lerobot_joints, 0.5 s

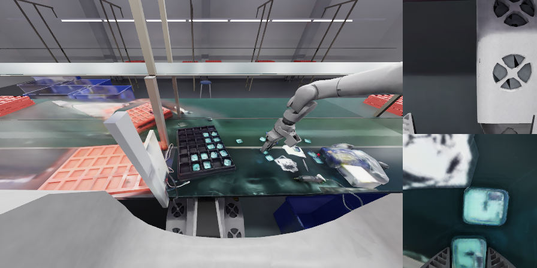R joints 24 -56 -136 -81 -87 53 -12, 279 -390 22, 13 7 -99, -42 91 0, 35. L joints 151 1 -9 -121 -1 33 -8, -176 288 -242, 37 0 -93, 0 -100 0, 118. Base. Camera -229 24 564, 78 0 -63, 0 -100 0
{"right_j1.pos": 24.1, "right_j2.pos": -56.3, "right_j3.pos": -135.8, "right_j4.pos": -81.3, "right_j5.pos": -86.7, "right_j6.pos": 52.9, "right_j7.pos": -11.8, "right_grip.pos": 29, "left_j1.pos": 150.9, "left_j2.pos": 0.9, "left_j3.pos": -8.6, "left_j4.pos": -121.0, "left_j5.pos": -0.7, "left_j6.pos": 32.9, "left_j7.pos": -8.2, "left_grip.pos": 99, "forward.pos": 0.0, "left.pos": 0.0, "turn_left.pos": 0.0}

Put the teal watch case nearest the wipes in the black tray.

{"right_j1.pos": 28.1, "right_j2.pos": -56.9, "right_j3.pos": -135.2, "right_j4.pos": -84.4, "right_j5.pos": -83.6, "right_j6.pos": 57.5, "right_j7.pos": -8.8, "right_grip.pos": 25, "left_j1.pos": 150.9, "left_j2.pos": 0.9, "left_j3.pos": -8.6, "left_j4.pos": -121.0, "left_j5.pos": -0.7, "left_j6.pos": 32.9, "left_j7.pos": -8.2, "left_grip.pos": 99, "forward.pos": -0.1, "left.pos": -0.1, "turn_left.pos": 0.0}
